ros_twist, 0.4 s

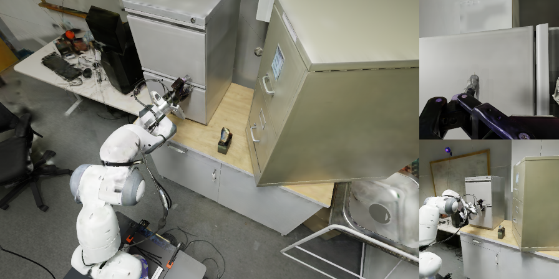R 821 157 369, 91 -28 30, 33 6 -94, 82. Camera 108 -355 1104, 50 28 -82, 50 -87 0

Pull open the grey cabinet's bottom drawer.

twist: {linear: {x: 0.002, y: 0.001, z: 0.001}, angular: {x: 0.00, y: -0.02, z: -0.02}}
gripper: {position: 0.082}
